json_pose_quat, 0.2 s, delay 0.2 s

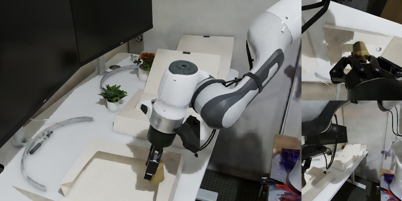R 498 404 90, 23 6 -97, -22 97 1, 52. Camera 242 1088 745, 30 -81 -50, -94 -35 1
{"arm": {"position": [0.498, 0.404, 0.090], "rotation": [0.116, -0.111, 0.987, 0.017], "gripper": 0.052}}

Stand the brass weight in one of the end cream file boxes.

{"arm": {"position": [0.535, 0.430, 0.067], "rotation": [0.135, -0.064, 0.989, 0.009], "gripper": 0.034}}
